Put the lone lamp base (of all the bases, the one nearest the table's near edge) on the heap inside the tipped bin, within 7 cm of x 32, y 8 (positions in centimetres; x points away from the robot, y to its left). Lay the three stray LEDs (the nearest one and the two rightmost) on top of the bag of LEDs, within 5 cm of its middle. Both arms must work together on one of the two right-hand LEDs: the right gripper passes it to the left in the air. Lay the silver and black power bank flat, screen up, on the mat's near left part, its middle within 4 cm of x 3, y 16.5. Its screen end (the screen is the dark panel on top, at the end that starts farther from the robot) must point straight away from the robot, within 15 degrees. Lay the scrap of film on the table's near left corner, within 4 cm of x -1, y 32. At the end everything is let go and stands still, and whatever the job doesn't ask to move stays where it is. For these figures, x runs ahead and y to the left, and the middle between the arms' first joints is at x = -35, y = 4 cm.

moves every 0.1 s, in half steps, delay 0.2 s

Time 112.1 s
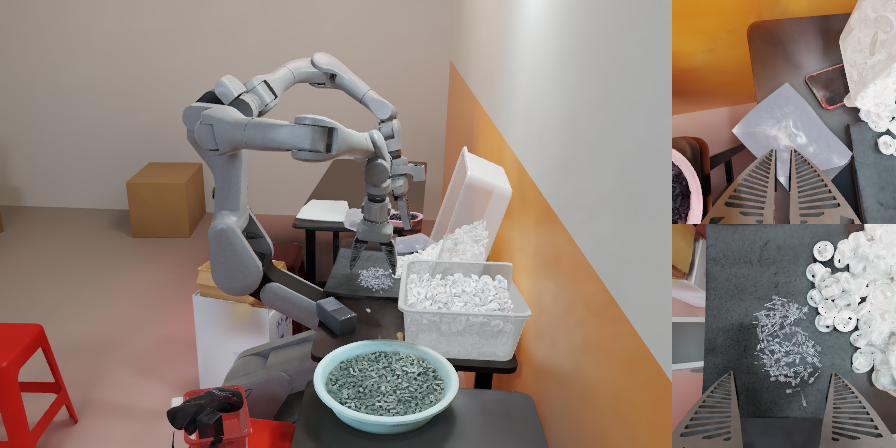C520 R528697670498600509599503489119e487585602 L564692766521597485471491405018e489553801

R525506449475474494500e517464532
R517498470486484497500e510476521
R511496493494492499500e505490512
R504498502
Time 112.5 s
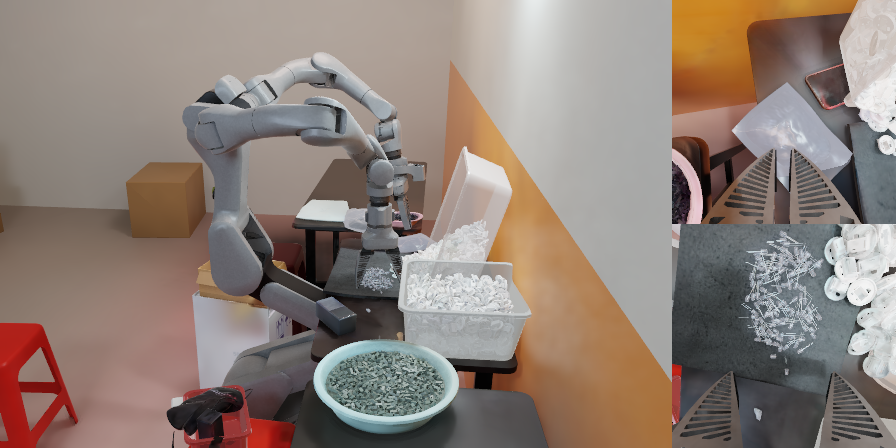C520 R532699659502600490600499508119e491579608 L564692766521597485471491405018e489553801

hold
hold
hold
R500500502500498500460
R500500502500496500460
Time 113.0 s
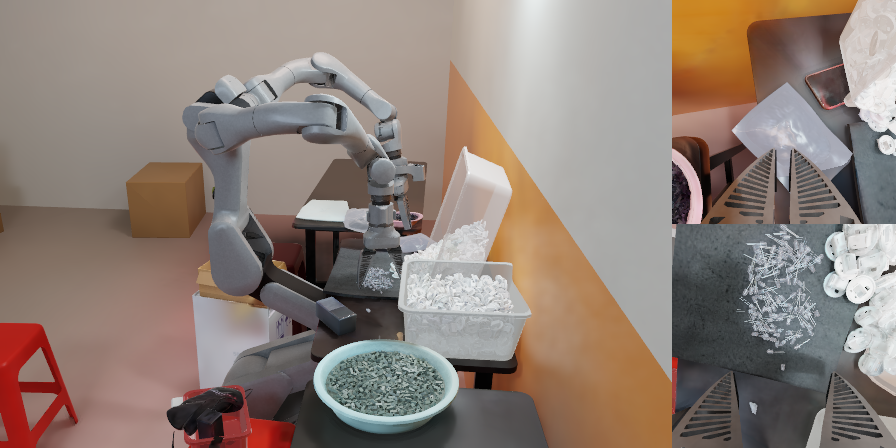C520 R533699659502599490600499509119e491578609 L564692766521597485471491405018e489553801

R500500502500498500460
R500500502500498500460
R500500500500498500460
R500500500500500500468
